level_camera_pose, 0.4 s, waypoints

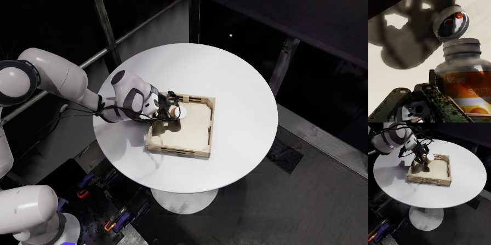R -29 952 674, 62 78 8, 42 -42 81, 56. Camera 1017, 0 84 55, 100 0 0
R493738418562578508542458581056

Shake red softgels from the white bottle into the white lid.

R493738419560579508544459580015
